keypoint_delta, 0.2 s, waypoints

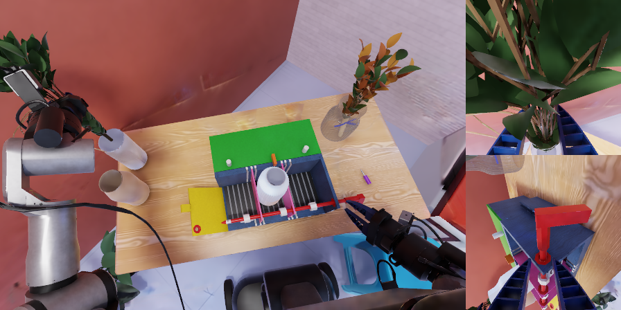R 330 732 102, -44 58 69, 10 79 -60, 31. L -476 465 348, -50 42 76, 83 -1 56, 36. Camera 895, -5 93 37, 100 5 0

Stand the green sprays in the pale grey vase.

R500500500500496503500503497 L501513500470500481529499521
